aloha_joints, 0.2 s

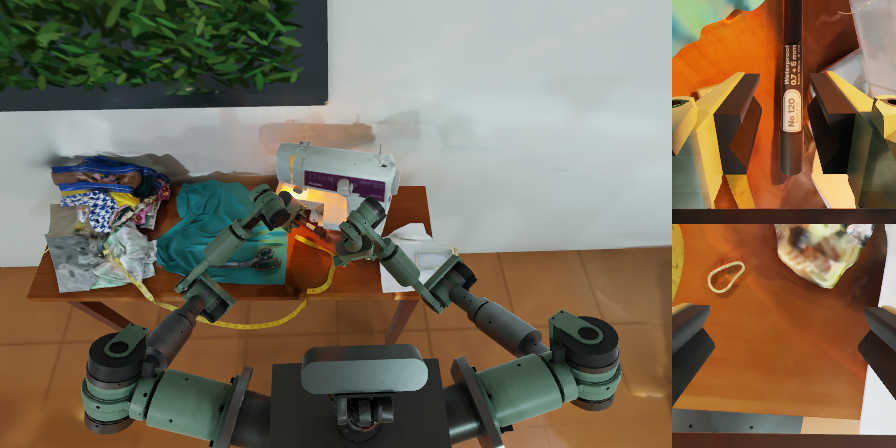R joints 150 -108 -109 -76 2 126 34, 424 -59 79, 22 -14 -97, 13 -98 17, 69. L joints 37 93 -59 -80 -28 97 -108, 581 131 65, 30 -22 -93, 74 -56 37, 24. Camera -100 42 1231, 49 -3 -87, -4 -100 1
[0.643, 1.630, -1.036, -1.390, -0.481, 1.690, -1.890, 0.32, 2.626, -1.892, -1.894, -1.332, 0.030, 2.205, 0.585, 0.92]

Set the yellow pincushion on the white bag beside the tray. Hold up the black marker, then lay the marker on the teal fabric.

[0.641, 1.630, -1.038, -1.383, -0.485, 1.683, -1.884, 0.32, 2.623, -1.881, -1.908, -1.340, 0.045, 2.200, 0.590, 0.90]
